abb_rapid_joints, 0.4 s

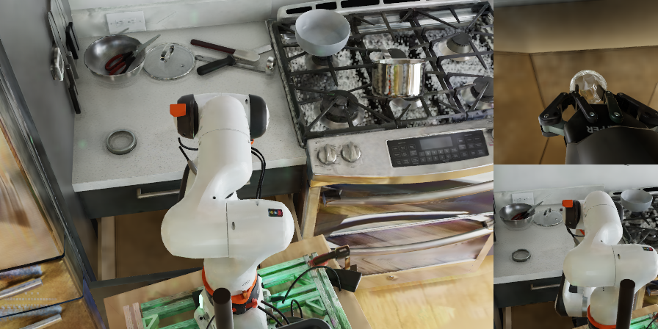R joints -15 80 4 -122 11 204 -12, 339 -78 -316, 1 -1 -100, 22 97 -1, 49. Camera -626 161 1381, 59 -19 -78, -30 -95 0
MoveAbsJ [-14.9,80.1,4.2,-121.6,11.0,203.5,-12.1], vmax, fine, tool0;
g_MoveTo 48.6;

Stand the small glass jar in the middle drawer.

MoveAbsJ [-13.9,90.8,3.7,-106.0,10.2,197.8,-12.3], vmax, fine, tool0;
g_MoveTo 75.3;
